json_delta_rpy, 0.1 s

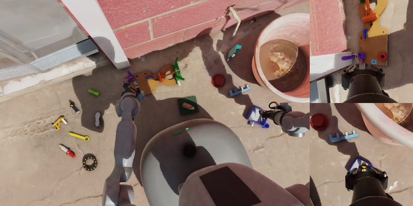R 125 -490 50, 14 -11 -98, -23 -97 8, 16. L 527 197 67, 53 0 -85, -85 2 -53, 18. Camera 312 99 1142, 5 -2 -100, -32 -95 0

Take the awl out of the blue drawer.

{"right": {"position": {"x": -0.5, "y": -0.1, "z": 11.4}, "rotation": {"roll": 0.0, "pitch": 0.1, "yaw": 0.3}, "grip": 0.00}}
